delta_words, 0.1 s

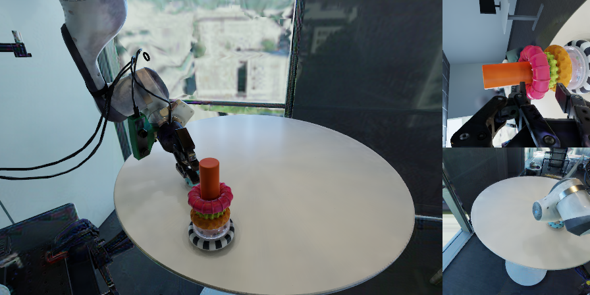R -68 307 439, 49 28 -83, -15 96 24, 42. Camera 432, -1 48 88, 100 2 0

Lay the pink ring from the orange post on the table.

R down 3 away 2 tipright 1 open 1
